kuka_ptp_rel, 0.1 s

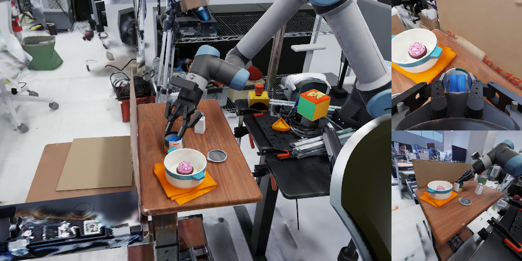R joints -199 -52 106 -163 -49 -62, 710 69 76, 45 54 -71, 77 -64 0, 40. Camera 758 949 675, -11 -82 -56, -99 12 2

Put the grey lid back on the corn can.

PTP_REL {A1 0.24, A2 -1.70, A3 0.12, A4 1.90, A5 -0.80, A6 -0.03}
